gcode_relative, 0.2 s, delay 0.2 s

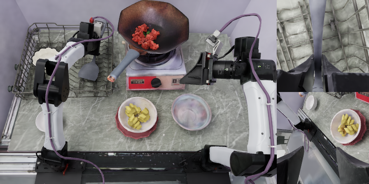R 214 -167 340, 32 84 -43, 45 -54 -71, 58. L 548 199 74, 68 -16 -72, -22 -97 0, 13. Camera -179 23 956, 48 -4 -87, -1 -100 4

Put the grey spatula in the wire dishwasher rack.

T1 G91 G1 X0.0 Y0.0 Z0.0 A0.0 B0.0 C0.0 S58.5
T2 G91 G1 X1.5 Y0.1 Z1.9 A-0.3 B-0.4 C0.1 S0.0
